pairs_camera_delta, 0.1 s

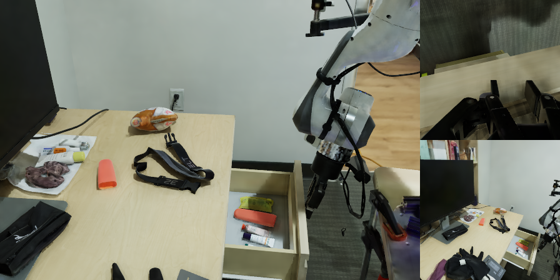R 264 191 1197, -30 90 30, -23 24 -94, 36. Camera 631, 0 -86 -51

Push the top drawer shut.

position x=-52 y=+9 z=+13 rotation rx=-5.4 ry=+0.8 rz=+5.2 grip=-1
